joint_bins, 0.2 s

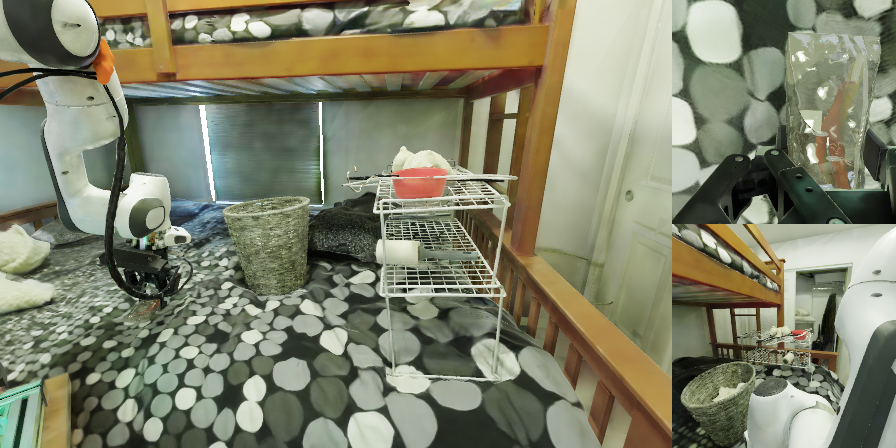R joints 28 26 23 -133 -5 158 4, 294 425 57, -12 9 -99, -74 66 15, 55. Camera 226 -487 511, 57 77 -30, 80 -60 -1

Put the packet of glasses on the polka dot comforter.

130 132 126 129 126 131 129 44
